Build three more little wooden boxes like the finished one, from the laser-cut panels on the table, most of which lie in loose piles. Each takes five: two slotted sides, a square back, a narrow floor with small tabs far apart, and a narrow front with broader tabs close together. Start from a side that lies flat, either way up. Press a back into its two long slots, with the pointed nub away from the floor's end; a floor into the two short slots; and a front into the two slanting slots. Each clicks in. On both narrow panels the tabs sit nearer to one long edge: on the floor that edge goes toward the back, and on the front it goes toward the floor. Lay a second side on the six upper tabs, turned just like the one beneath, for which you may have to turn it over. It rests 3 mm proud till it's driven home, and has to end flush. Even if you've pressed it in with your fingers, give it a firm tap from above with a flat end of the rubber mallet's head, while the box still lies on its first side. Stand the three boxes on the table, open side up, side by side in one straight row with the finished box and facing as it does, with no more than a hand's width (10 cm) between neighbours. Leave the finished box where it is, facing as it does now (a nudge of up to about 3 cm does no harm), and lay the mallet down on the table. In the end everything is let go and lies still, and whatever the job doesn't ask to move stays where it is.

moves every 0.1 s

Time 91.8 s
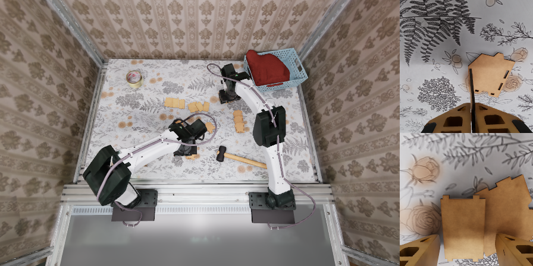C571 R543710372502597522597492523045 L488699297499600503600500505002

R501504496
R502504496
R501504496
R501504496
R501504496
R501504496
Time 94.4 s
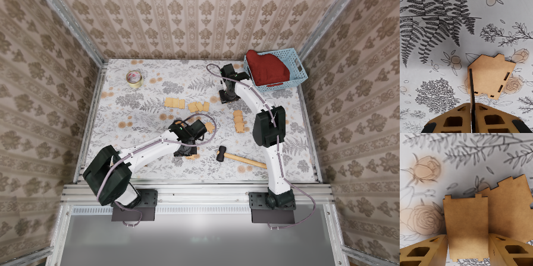C571 R542710372503597522597492523032 L488700296500600503600500506002

R501502499
R501502499
R501502499
R501502499
R501502499
R501502499
R501502499
R501502499
R501502499
R500502499
R501502499 L498505498499500503498
R501502499 L495508495498500505498
R501502499 L490515490496500507498
R500502499 L485522485493500509498
R500502499 L480529480491500512498
R500502499 L475535475488500514498
R501502499 L467543467484500517498
R501502499 L459550459481500521498
R501502499 L459550459481500521498
R500502499 L459549460481500520498
R500502499 L474532474488500514498
R501502499 L488515489495500507498
R501502499 L495504496499500503498
R501502499 L503493503503500500498
R500502499 L501498501
R500502499
R501502499
R501502499
R501502499
hold
R500502499
R500502499
R501502499 L500499501501500501517
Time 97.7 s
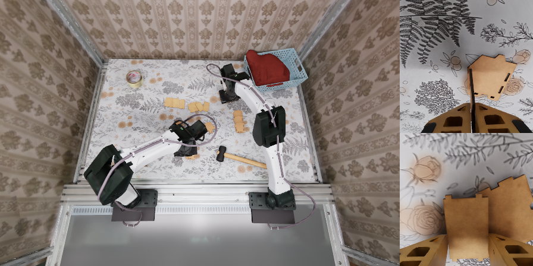C571 R542710372503597522597492523032 L488701296499600503600500506002

R501502499 L500499501501500501517
R501502499 L500499500501500501513
R500502499 L500497500
R500502499 L500496501
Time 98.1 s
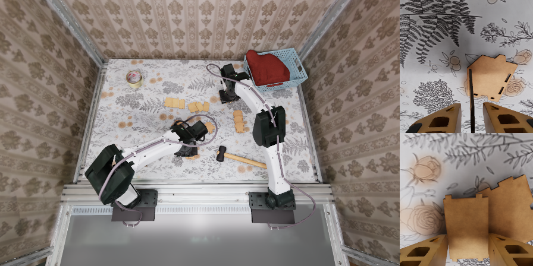C571 R542710372503597522597492523032 L489702296499600503600501506018

R501502499 L499497501
R501502499 L500497501
R501502499 L500497501
R500502499 L500485501
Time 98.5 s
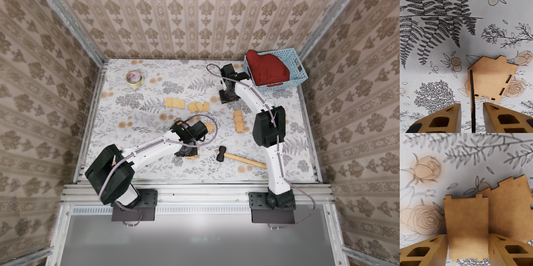C571 R542710372503597522597492523032 L488702296498600503600502506018

R500502499 L500474501
R501502499 L500464501
R501502499 L500458500
R501502499 L503463501503516496500
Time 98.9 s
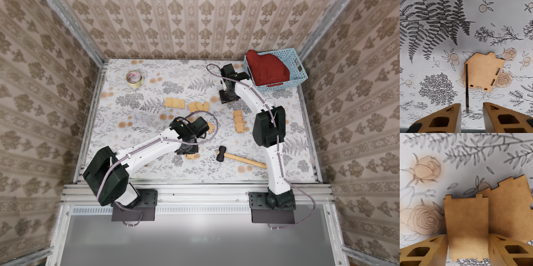C571 R542710372503597522597492523032 L490695298499600504600501506018

R500502499 L508469502504531494500
R500502499 L511477503507542493500
R500502499 L515480504509547491500
R501502499 L518481505511549490500
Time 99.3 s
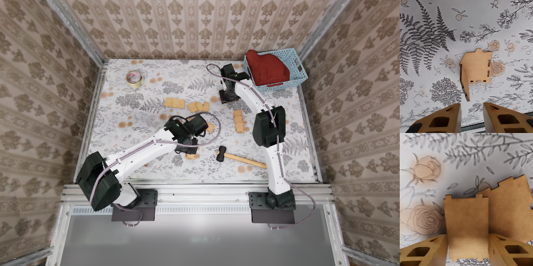C571 R542710372503597522597492523032 L491689298504600508597498477018

R501502499 L520483505513550489500
R501487499 L520487504514550490509
R500473500 L521489503515550490509
R491468487495484504490 L522488504517550490505
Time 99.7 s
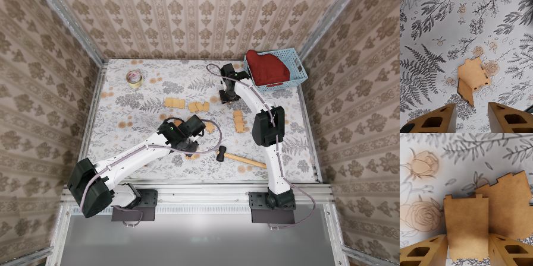C571 R543710371504598519597491524032 L494685300516597517574499433027

R480463477492469508490 L523486504519550490500
R471463467492457514490 L524483505521550491500
R465457464494452519490 L524482505523550491500
R462453459496450523490 L524481505525549492500
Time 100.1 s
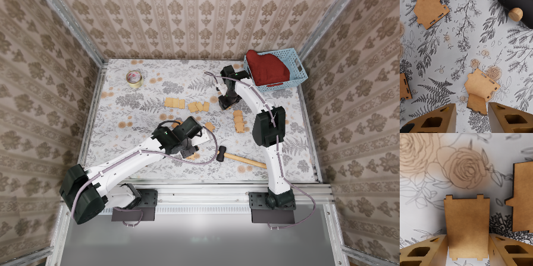C571 R540710360495600503583502556032 L497683301528593523538511408027

R461448456498449526490 L524481504526548492500
R459445455501450530490 L525479504528547493500
R458443455503450533490 L525478504529547493500
R459442453506451536490 L525477504531546494500
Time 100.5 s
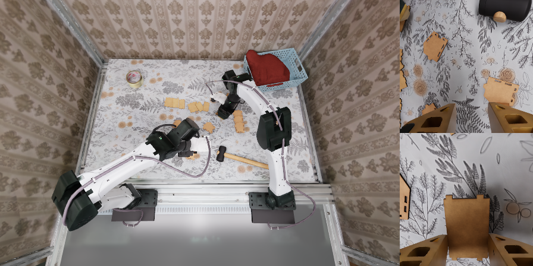C571 R535706347480597487552522582032 L500681302538588529503530405027

R460443452507452539490 L525476504532546494500
R462442449510454541490 L526475504534544495500
R463440450512456544490 L526474504535543495500
R465440450513460545490 L525475503534540496500
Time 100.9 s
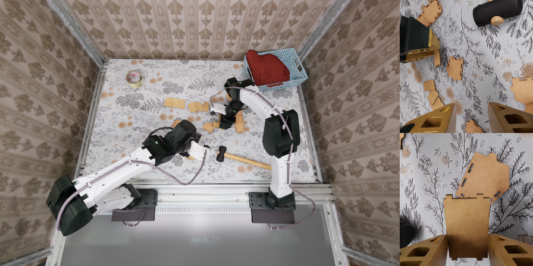C571 R528700328459586469500534594032 L504677304551579535463556426027

R467440453515463546490 L525475502533537496500
R471443457515469542490 L524477502530532495500
R475446461514475539490 L523480502527528494500
R479450469512482533490 L522486502520521494500
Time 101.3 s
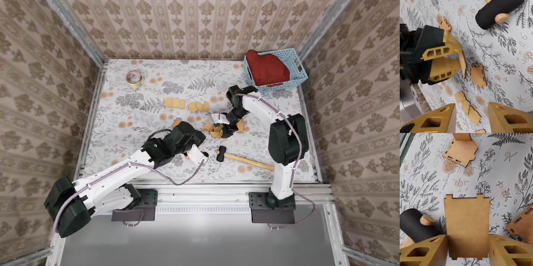C571 R524694315446573459464524590032 L507676305558572538445569453027

R483455474510487528490 L522492501514516495500
R485459484509492522490 L519492500509512494500
R486462491507496517490 L515494500506509495500
R487464496507498515490 L512495499504507495500
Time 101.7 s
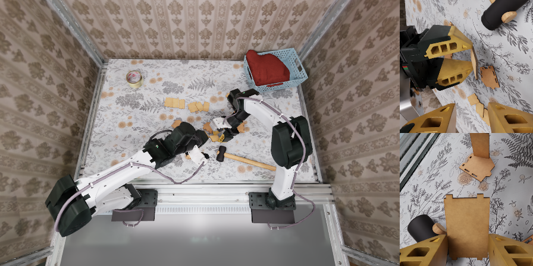C571 R523692311442569456454517587032 L509675305561569539442573463027

R488465497506499513490 L511495498503506495500
R488465497505500512490 L510496498502506495500
R488466497505500512490 L510496498502506495500
R490468497504500511490 L509496498501505496500
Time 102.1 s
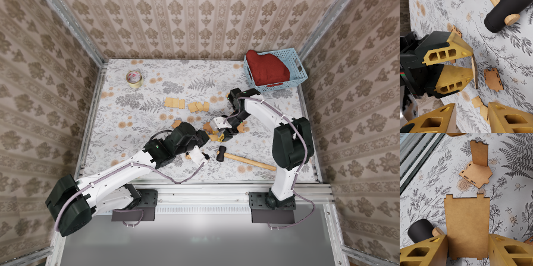C571 R522688311439567458453512587032 L511675305564567538442574466027

R492476497503500508490 L506496499501503497500
R495485497501501505490 L503497500
R497494498 L501498500
hold
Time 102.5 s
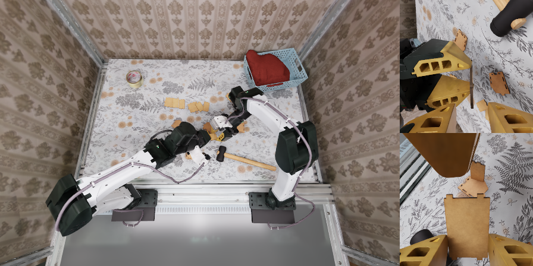C571 R520683310435564459452507588032 L512674305566565537443576468027

hold
hold
hold
hold
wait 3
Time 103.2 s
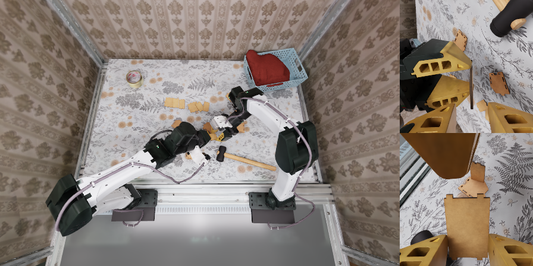C571 R520683310434563459453508588032 L512674305566565537443576468027

hold
hold
L502502502
L505503504500499499500
L507505506
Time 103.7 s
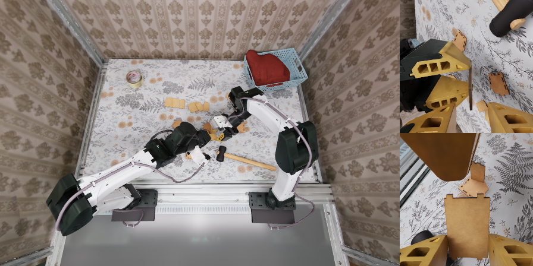C571 R520683310434563459453508588032 L513675305566565537443576468027

L509506507
L508503506
L508501506
L509501506
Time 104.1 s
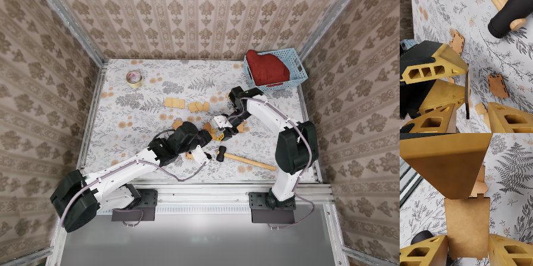C571 R520683310434563459453508588032 L514677306566566537443575468027

L509501506
L508501506
L508499506501499499500
L508498505
